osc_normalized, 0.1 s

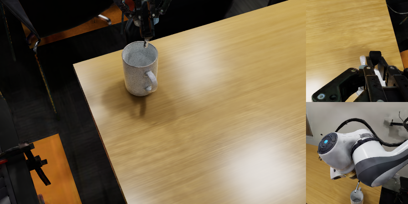R 539 97 241, -12 -47 -87, -97 26 0, 17. Camera 288 -441 798, 26 53 -81, 90 -44 0

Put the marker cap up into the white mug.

[-0.008, 0.033, 0.002, -0.026, 0.014, 0.001, 0.99]
